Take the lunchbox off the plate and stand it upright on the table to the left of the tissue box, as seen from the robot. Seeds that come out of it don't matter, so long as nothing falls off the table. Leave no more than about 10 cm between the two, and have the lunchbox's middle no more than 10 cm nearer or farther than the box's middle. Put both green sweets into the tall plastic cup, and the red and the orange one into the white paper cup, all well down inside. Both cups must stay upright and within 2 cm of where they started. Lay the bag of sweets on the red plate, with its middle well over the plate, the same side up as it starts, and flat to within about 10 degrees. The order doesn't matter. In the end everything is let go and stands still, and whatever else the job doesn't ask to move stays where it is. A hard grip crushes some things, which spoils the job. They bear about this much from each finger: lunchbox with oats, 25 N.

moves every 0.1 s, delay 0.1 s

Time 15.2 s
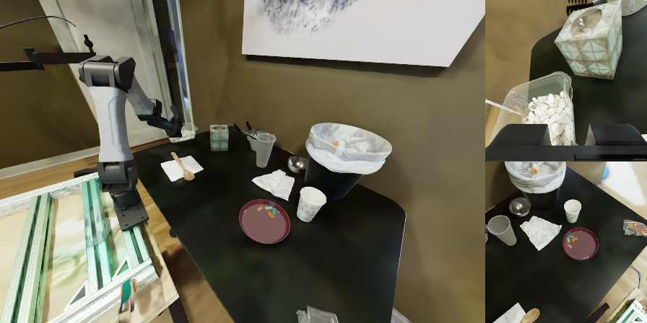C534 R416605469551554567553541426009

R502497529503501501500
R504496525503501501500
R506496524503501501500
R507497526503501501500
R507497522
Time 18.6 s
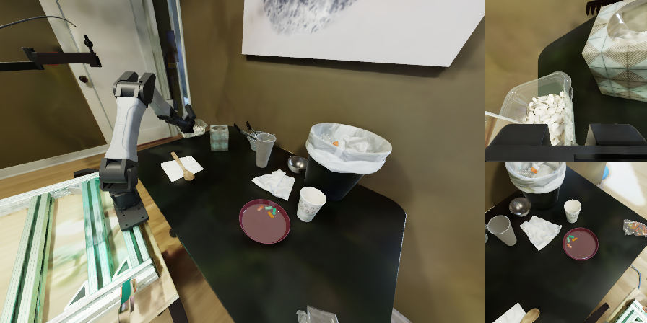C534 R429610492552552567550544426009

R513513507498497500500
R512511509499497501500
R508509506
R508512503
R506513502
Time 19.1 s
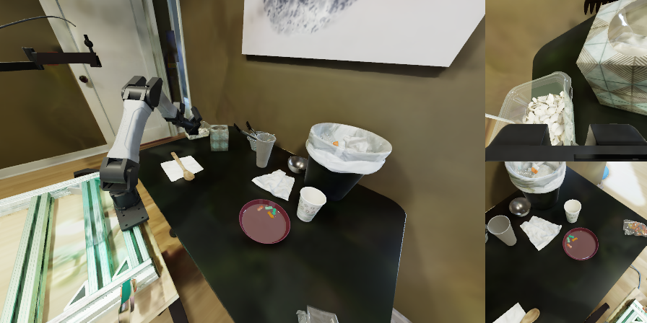C534 R433613495551553568552544427009

R504515502
R503512500
R502512500
R502511500
R502513500
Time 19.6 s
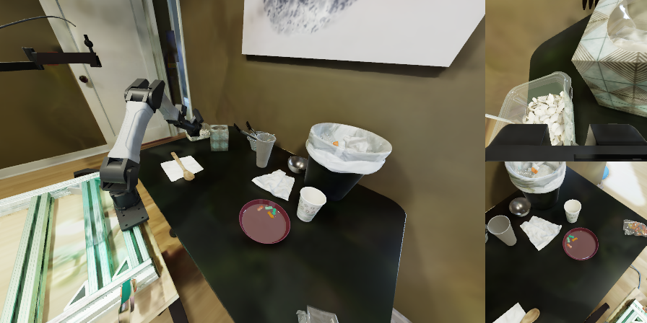C534 R434616495550553568552544427009

R501514499
R502512498
R502508498
R502505499
R502505499
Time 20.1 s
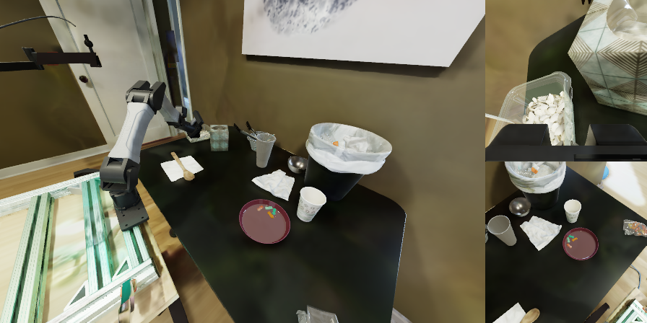C534 R434618495550554568552544427009

R502505499
R502505499
R501505499
R501504499
R500502499
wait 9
R500500499500500500514
R500500499500500500510
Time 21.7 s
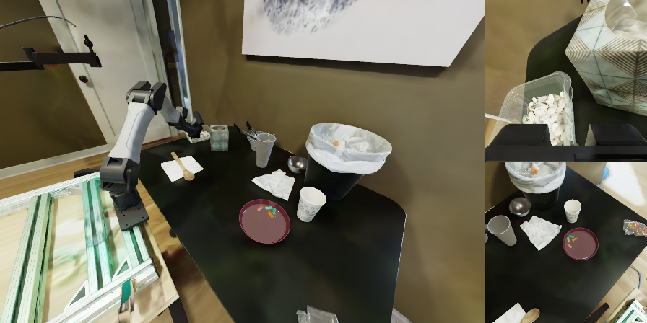C534 R434619496550554568552544427013

R500499499500500500523
R500500498499500500514
R498491497500500500521
R496483496501500500508
R491471489501500500506
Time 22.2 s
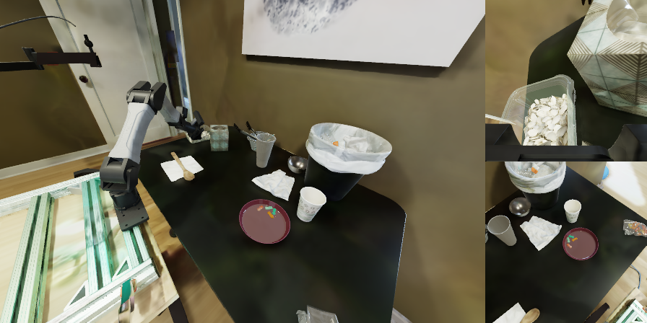C534 R434618496550553569552545427046

R486458483
R484450479
R481448479504500499500
R481459471502501500500
R484472462498502501500
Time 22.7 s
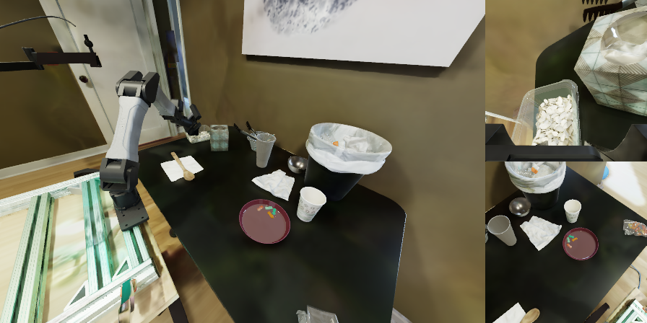C534 R430605489549552570553546429048

R490483456495503501500
R493487454496503502500
R494487453496503502500
R494487452496503502500
R497486454497503502500
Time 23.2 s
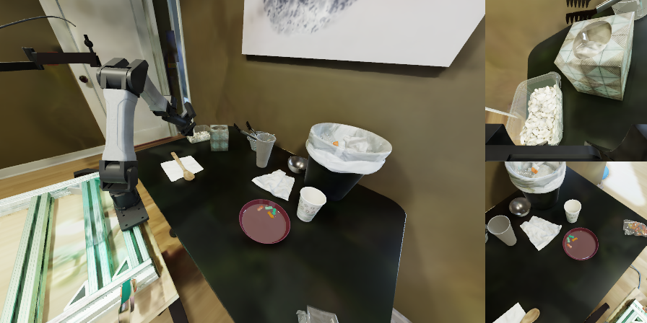C534 R428602473550558564550541424048

R500487454497503502500
R505490454496503502500
R510493454496503502500
R516495455496502502500
R521497456495502503500
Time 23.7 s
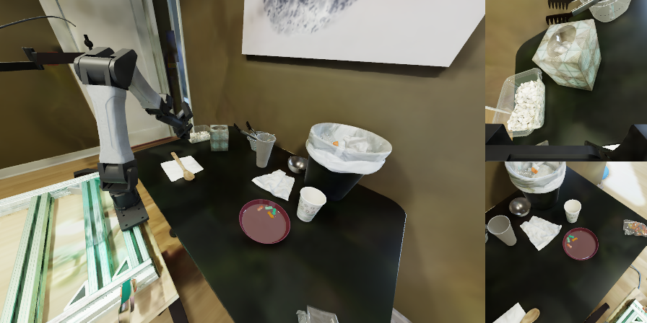C534 R430599457550563560547538421048

R523498458494502503495
R523500460494500503495
R524501461494499503500
R525502461493499502500
R524503462493498502500
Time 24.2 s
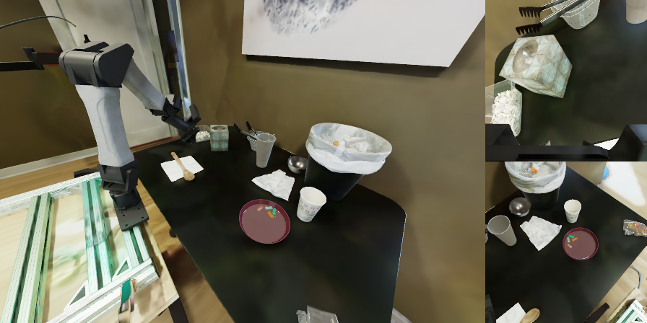C534 R444599442551568552540535415043

R523503463493498502495
R524504462493497503495
R522504463493497503500
R522503463493497503500
R521503463493496503500
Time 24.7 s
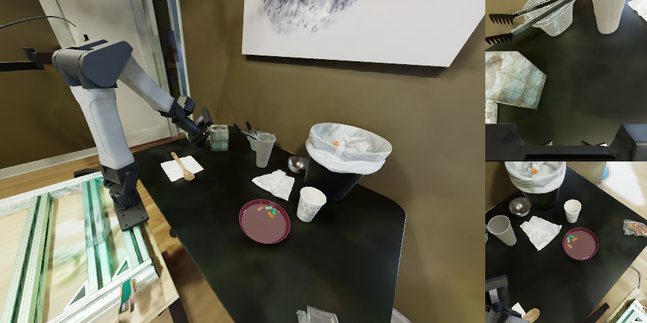C534 R457600429550573546536531412038

R521503464494497503500
R521503465494496502495
R521502466494496502495
R520501467494496502500
R522499468494496502500
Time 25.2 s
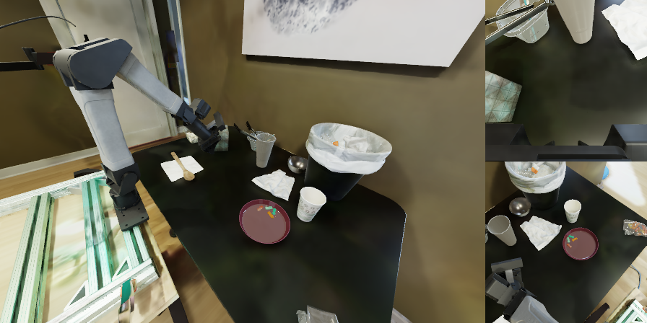C534 R471601417549578539533526409033

R524497471495496502500
R526493474496497501500
R528493476497497500494
R527497475496496501494
R525502472494496503500
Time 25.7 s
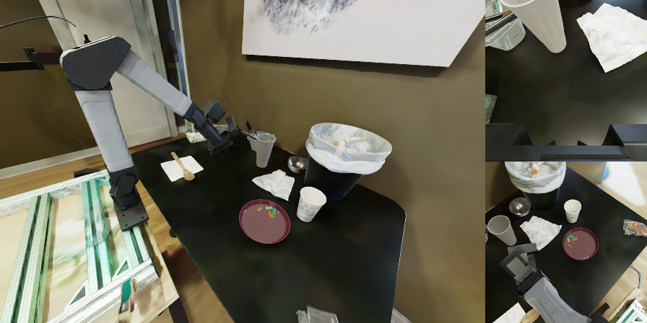C534 R484600404548581534530522407025

R524505471493496503500
R525505472494497503500
R525504473494497503500
R526504472494497503495
R526504472494497503495
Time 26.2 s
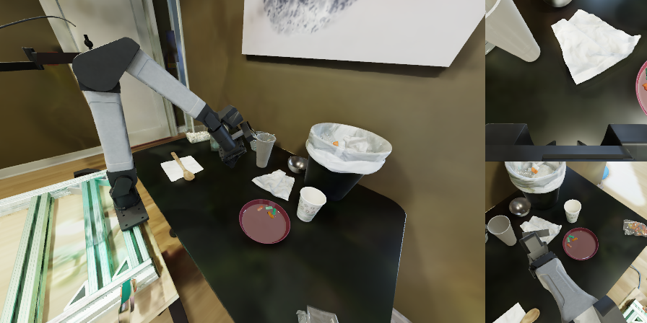C534 R496602392545585527527516405024

R526503473495497503500
R526505472494497503500
R527506472494497503500
R526507473494497503500
R526509473494498503500
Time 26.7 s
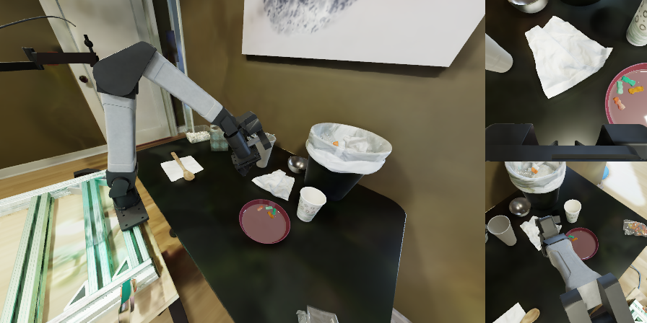C534 R509603379542588521525511404022

R526511473494498503500
R525513474495498503500
R525517475495498504500
R523520476495498504500
R521520479495498504500
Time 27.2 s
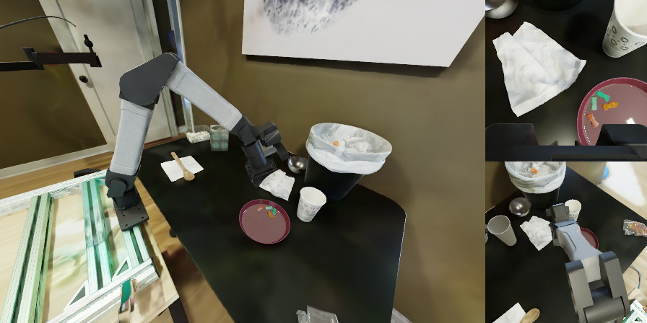C534 R522609369540590515523506403022

R512515485496498503500
R510513488496498503500
R509511490496498502500
R509512489496499502500
R506512489496499503500
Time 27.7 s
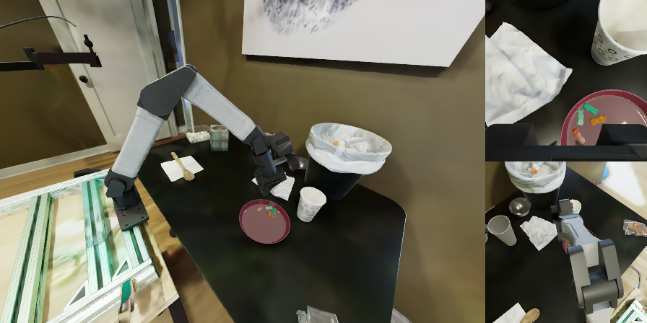C534 R528613364538592513524503403022

R504511490497499503500
R503509491497499502500
R503508492497500502500
R503508492497500502500
R503508492497500503500
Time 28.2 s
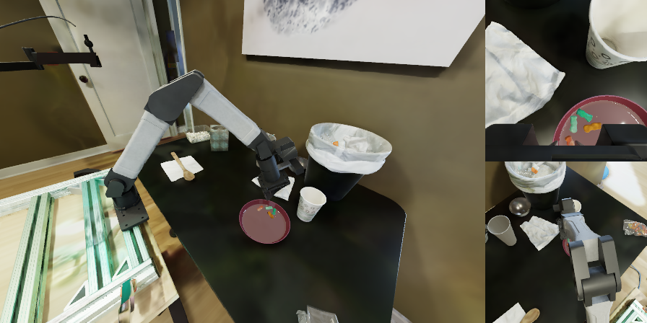C534 R531616362538592512524503403022

R501508492497500503500
R499506493497500502500
R497505495497499502500
R497504496497499502500
R497504496497499502500
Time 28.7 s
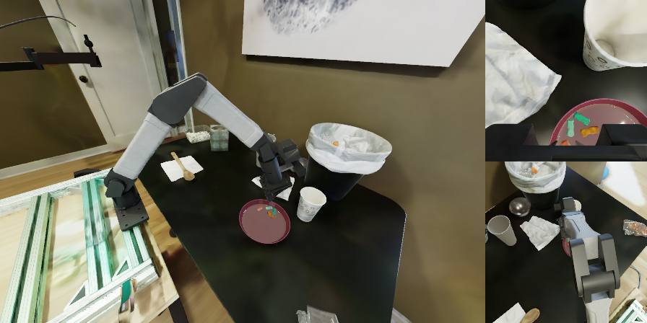C534 R532617361537592511524502403022

R497504496497500502500
R497504497
R498503498
hold
hold
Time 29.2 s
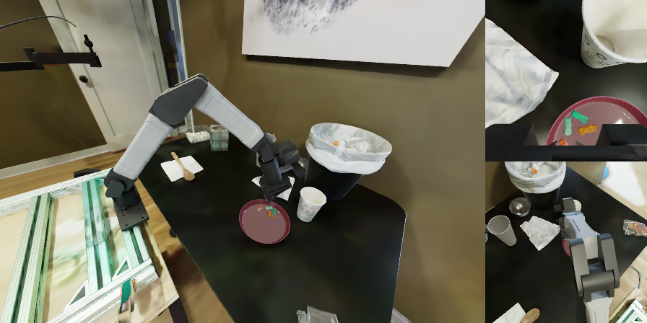C534 R531618360535593508523500403022

hold
hold
R500508500501500500494
R500514500501500500494
R500515499
R497516499
